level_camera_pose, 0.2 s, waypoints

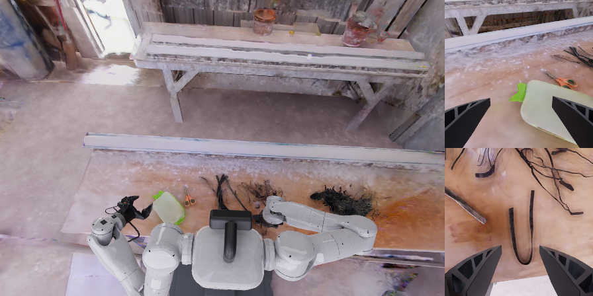R 245 1248 312, 0 100 0, 98 0 -20, 49. L -356 1141 401, 37 59 72, 90 -2 -44, 90. Camera 1290, 2 85 53, 100 -2 0
R561812328500600500598500480049 L411785350537559572590498456090

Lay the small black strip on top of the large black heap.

R562815328499600500598501480046
